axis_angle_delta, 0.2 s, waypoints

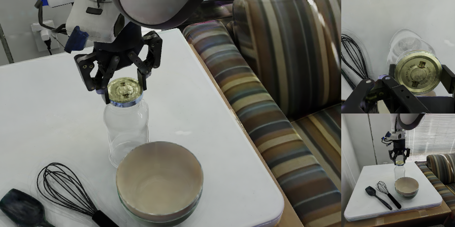R 704 119 181, 0 0 -100, -42 -91 0, 65. Camera 329 478 683, 41 -54 -74, -80 -61 0

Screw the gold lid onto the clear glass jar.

position: 0.1 0.0 -0.6; rotation: 0.32 -0.92 -0.21 0.2; gripper: 2.5
